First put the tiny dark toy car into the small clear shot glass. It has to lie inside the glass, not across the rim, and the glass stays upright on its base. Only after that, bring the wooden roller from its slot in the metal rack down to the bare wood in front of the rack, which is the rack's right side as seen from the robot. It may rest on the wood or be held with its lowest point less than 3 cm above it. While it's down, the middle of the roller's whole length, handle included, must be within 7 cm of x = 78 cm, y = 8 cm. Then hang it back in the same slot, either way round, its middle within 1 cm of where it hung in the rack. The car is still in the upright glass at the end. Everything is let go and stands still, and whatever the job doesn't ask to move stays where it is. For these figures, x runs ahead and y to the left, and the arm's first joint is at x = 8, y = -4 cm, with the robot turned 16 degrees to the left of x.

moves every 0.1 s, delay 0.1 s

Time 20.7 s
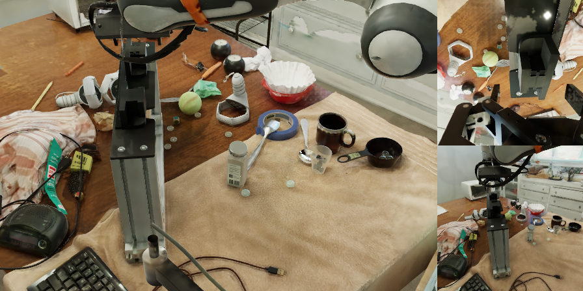C539 R458643504497590544400499495084e569586424

R489516498498496499500
R489516498498496499500
R489516498498496500500
R489517499498497500500
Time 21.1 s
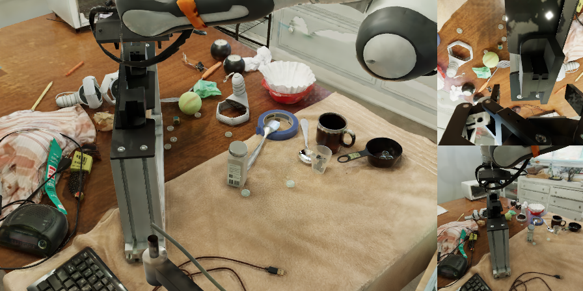C539 R457645505498590543400500495084e568587425

R489517499498497500500
R489516498498497500500
R489513496499496500500
R489510495499496500500
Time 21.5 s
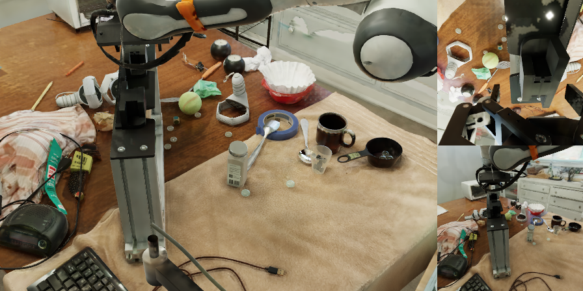C539 R457648506498590543400500495084e568588425

R490509494499496500500
R491509494498497499500
R491509494498497499500
R492508495499497499500
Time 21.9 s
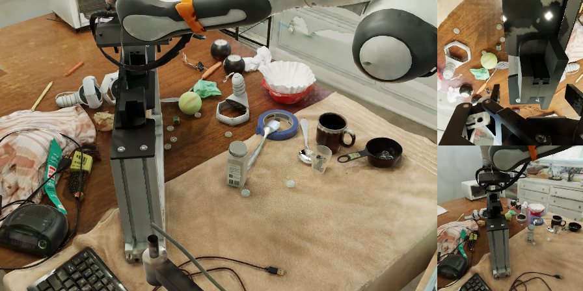C539 R456649506497590543400500493084e567589426

R493505496
R495502498
R497499499
R500498500
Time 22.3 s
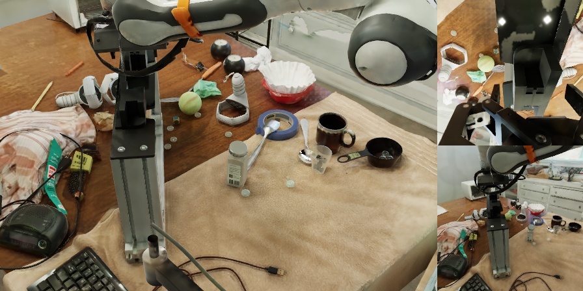C539 R454650505497591542400500491084e566590426

R502498501
R503499501
R503499501
R503500501
R502500500
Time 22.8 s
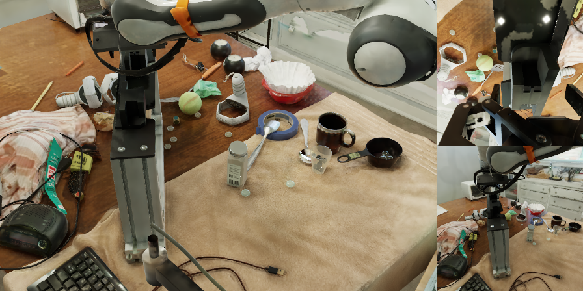C539 R454650505496591542400500491084e566590426

R502500499
R502500499
R502500499
R502500499
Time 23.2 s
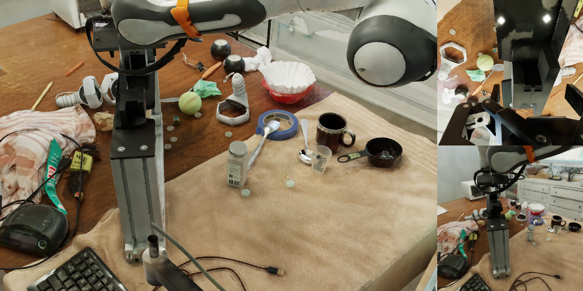C539 R454650505497590542400500491084e566590426

R502500499
R503499497
R505499496
R505498496499500500460
R505499497499500500460
R505499497499500500460
R506498497500500500460
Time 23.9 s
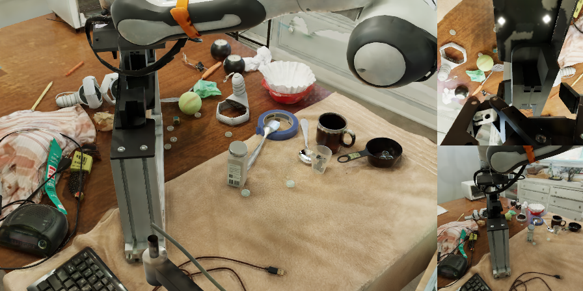C539 R454650505497591542400500491063e566590425

R505498497500500500460
R505498497500500500460
R503499497500500500460
R501500497500500501460
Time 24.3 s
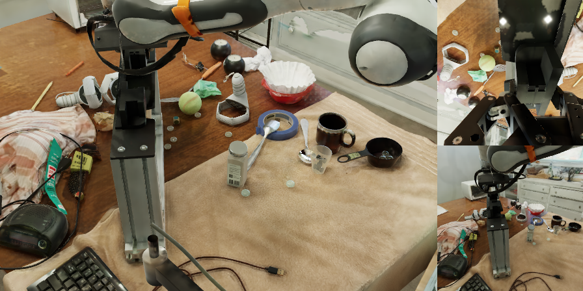C539 R455649504497591542400501492044e567589425

R500500498500500501460
R500500500500500501460
hold
hold
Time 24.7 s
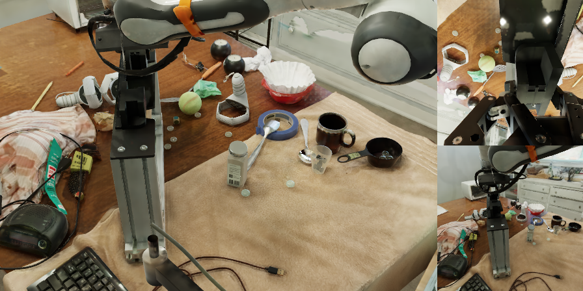C539 R456649504497591542400500491044e567588425

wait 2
R506496500
R513493501
R528492501
R540492502
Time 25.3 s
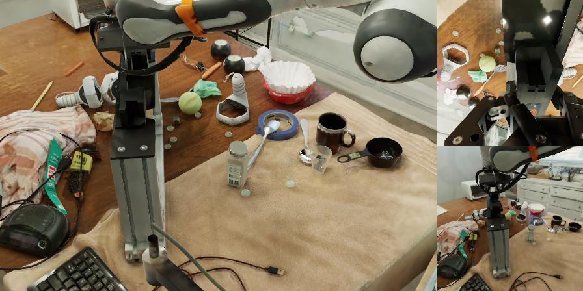C539 R457649504497591542400500491044e569587424

R537493502
R542492503
R546493504
R542494505
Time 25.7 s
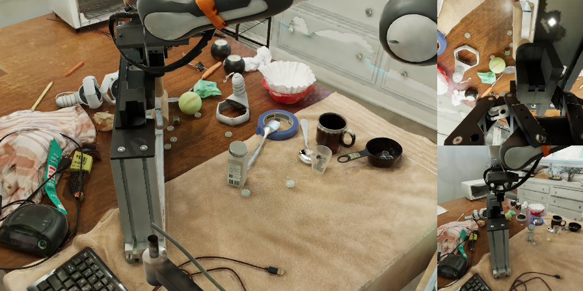C539 R468648504497591541400501491044e577578422

R545496507
R547497507
R542497508
R538507511
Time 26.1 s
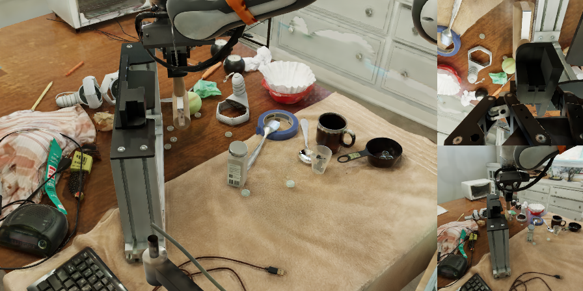C539 R479649505498591540400501492044e585572421

R534516515
R528520517
R517528520
R507532522
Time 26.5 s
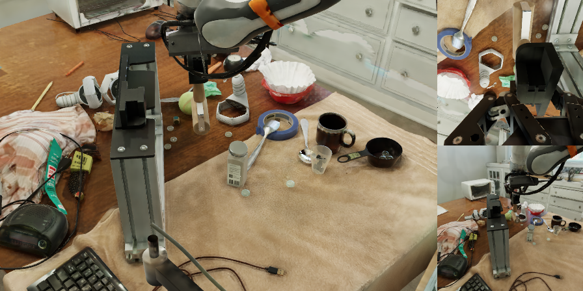C539 R490657507497592540400501492044e591568420

R500533524
R495534526503500501490
R492532528503500501490
R490527527504500500490
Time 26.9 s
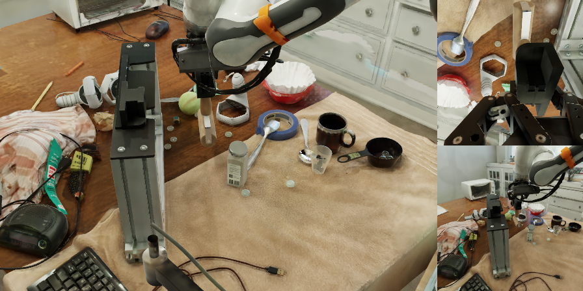C539 R493668510497592539400500491044e590570422

R489521526504501500490
R489513523504501501490
R489509522503501501490
R489505522503501501490
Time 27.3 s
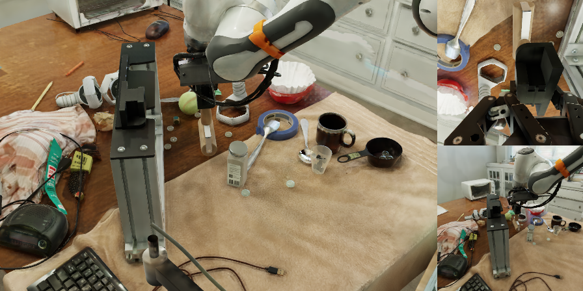C539 R492675512497592539400501491044e587572424

R490504522503501501490
R489504522503501501490
R489504522503501501490
R488505521503501501490
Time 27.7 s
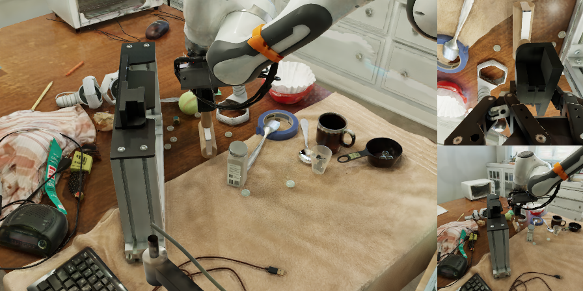C539 R493678513497592539400501491044e585573425

R488504521504501501490
R488501520504501501490
R488498520504501501490
R489496519504501501490
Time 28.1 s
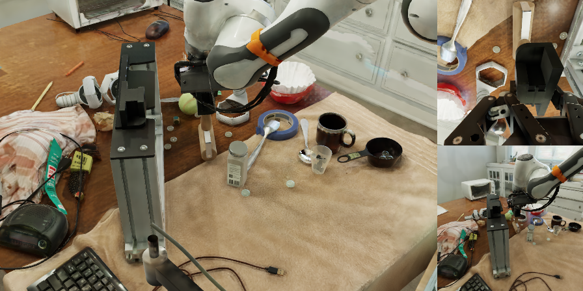C539 R492680513497592539400501491044e584574425

R489495519504501501490
R489494519503501501490
R489494519503501500490
R490495517503500500490
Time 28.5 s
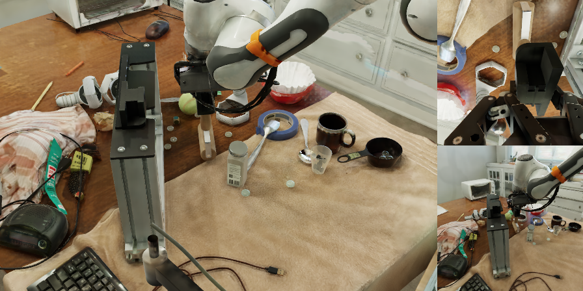C539 R492680515497592540400500491044e583575426

R491495514
R493496508
R496497504
R499497500
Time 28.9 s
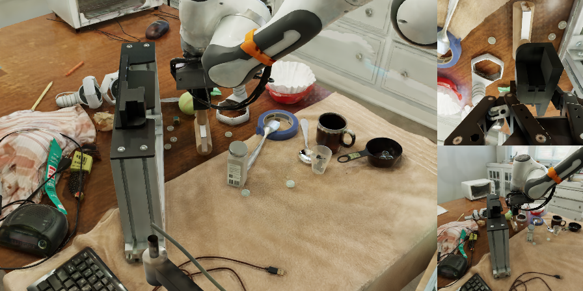C539 R489679518496591542400500491044e582576427

R502498498
R504499498
R504499497
R503499497
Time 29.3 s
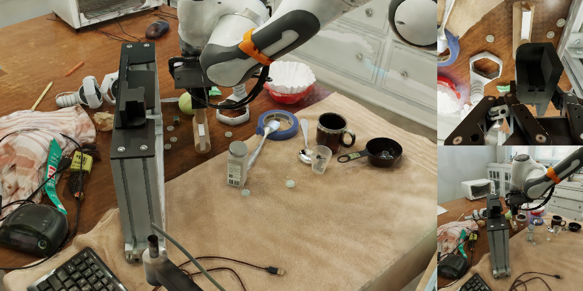C539 R489679519497591542400500491044e581577427

R503499497
R502499498
R502499498
R501498498
R501498498
R502484493
R503470488
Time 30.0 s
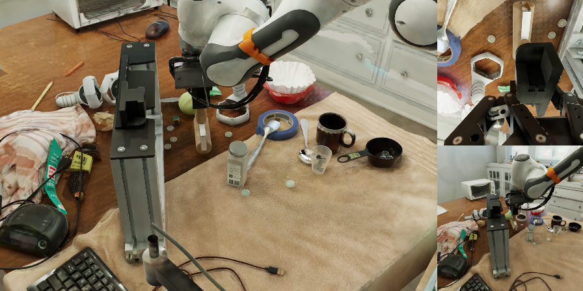C539 R489679519497591542400501492044e582576426

R504450481
R505435475
R502428471
R498427470
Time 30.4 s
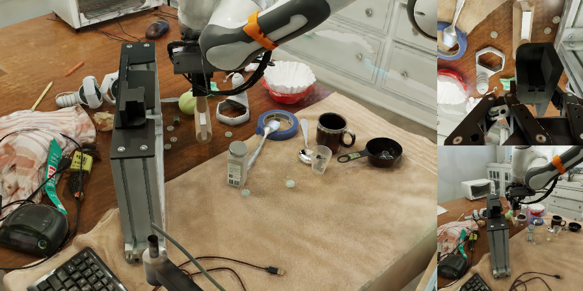C539 R490663514497590542400500493044e587571423

R485443474
R471459480
R468478487
R458494493
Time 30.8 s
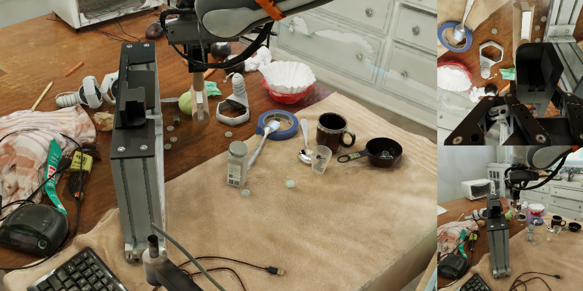C539 R487645506497590543400500492044e591568419

R450504497
R456509501
R450512501
R450513501
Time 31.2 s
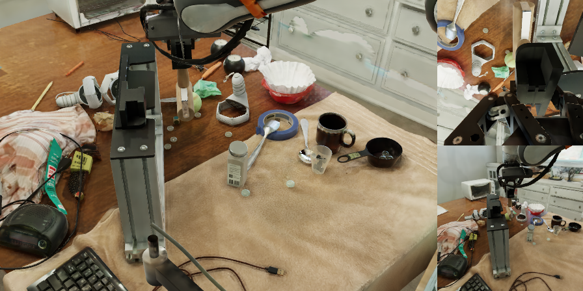C539 R478644505497590543400501492044e585572420

R456511501
R457510500
R460510500
R462509500
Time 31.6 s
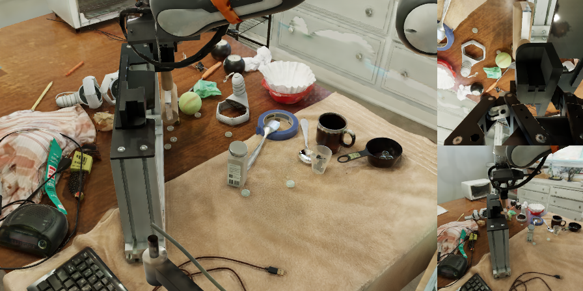C539 R469645505498590543400501492044e578577422

R465509500
R469509500
R473510499
R476511499
